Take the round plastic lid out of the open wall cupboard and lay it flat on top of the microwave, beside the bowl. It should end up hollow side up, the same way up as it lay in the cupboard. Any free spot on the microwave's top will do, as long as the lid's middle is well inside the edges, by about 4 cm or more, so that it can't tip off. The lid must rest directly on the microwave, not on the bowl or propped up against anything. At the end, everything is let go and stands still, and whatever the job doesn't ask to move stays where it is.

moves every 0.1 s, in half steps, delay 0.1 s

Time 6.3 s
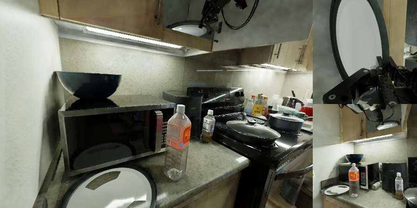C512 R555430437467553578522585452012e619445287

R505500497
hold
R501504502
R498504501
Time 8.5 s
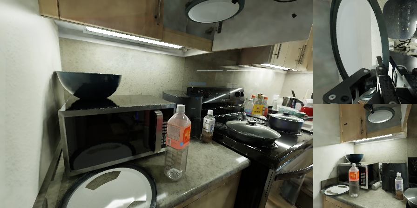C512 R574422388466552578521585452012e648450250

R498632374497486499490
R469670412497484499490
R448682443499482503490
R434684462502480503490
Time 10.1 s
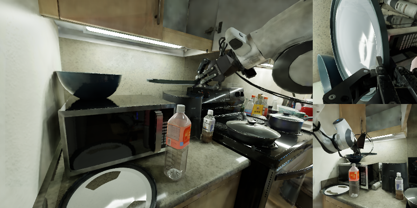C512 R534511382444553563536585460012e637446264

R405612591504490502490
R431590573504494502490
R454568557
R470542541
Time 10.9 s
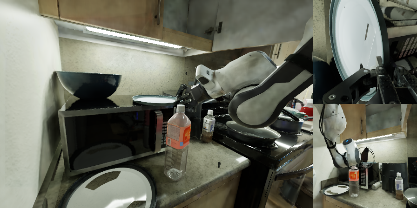C512 R521531392440553560537585463012e615446286

R499502519
R499502519
R499502519
R498502517
R498502513
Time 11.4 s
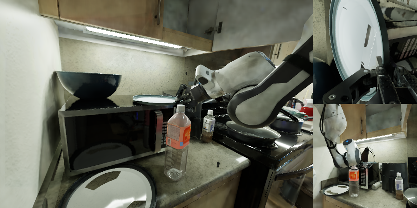C512 R521531393440552561537585463012e614446287

R500502507
hold
hold
hold
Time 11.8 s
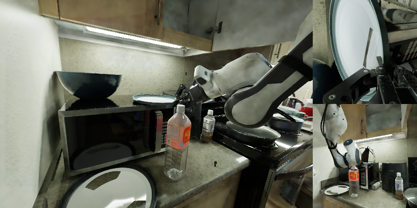C512 R521532394440552561536586463012e613446288

hold
hold
hold
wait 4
R501502497500500500531
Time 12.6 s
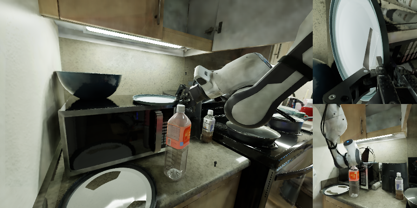C512 R521532394440552561537586463012e613446288

R501502497500500500531
R501502497500500500529
R499498498500500500519
R497496499500500500510
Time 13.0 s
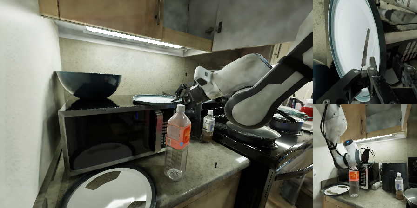C512 R521532394441552561537585463042e613446288

R497494499
R497494499
R497494499
R500494500
R500494500
R500494500
R500496500
R516484484
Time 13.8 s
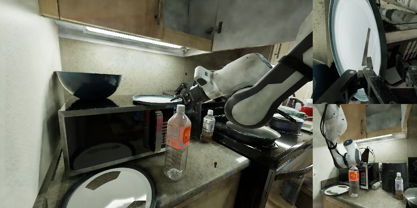C512 R521532394440552561536586463043e614446287

R532472467
R555442444
R576420423
R578412420
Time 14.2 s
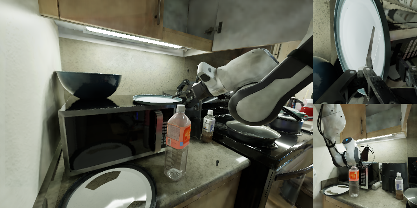C512 R523527391440551562536586464043e619445283

R576414423
R558446441
R538478459
R523504475
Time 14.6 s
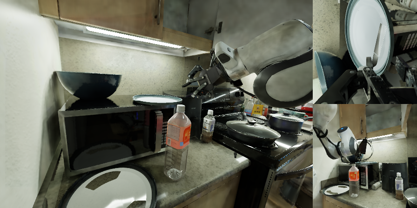C512 R532512382440550562534586463043e635444270

R512516488
R509518495
R506514499
R507510500
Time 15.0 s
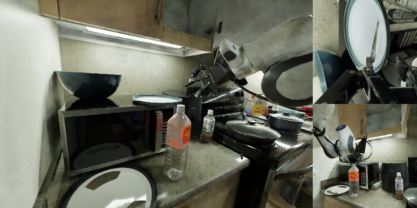C512 R533514380440551561536586463043e638445268

R506506503
R505502504
hold
hold
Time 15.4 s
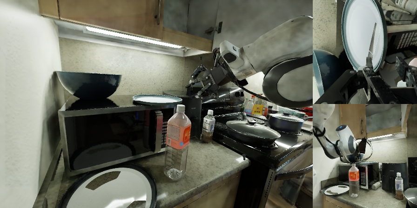C512 R534514381441552561538585464043e638445268

hold
hold
hold
hold
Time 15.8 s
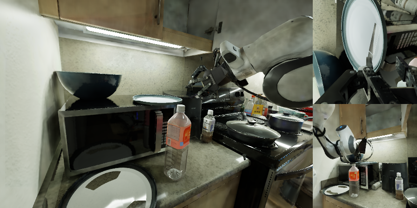C512 R534514381441552561537585463043e638445268

hold
hold
hold
hold
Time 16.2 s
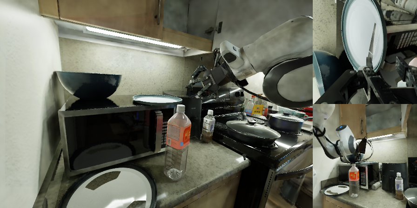C512 R534514381441552561537585463043e638445268

hold
hold
hold
hold
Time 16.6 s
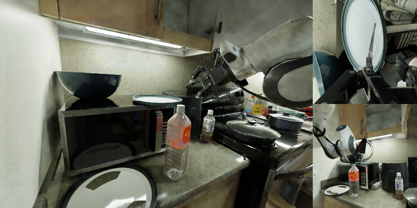C512 R534514381441552561537585463043e638445268

hold
hold
hold
hold
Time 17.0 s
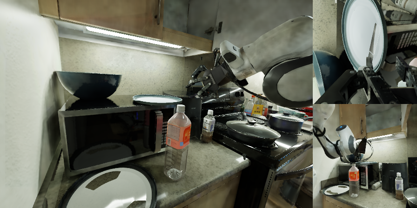C512 R534514381441552561537585463043e638445268

done
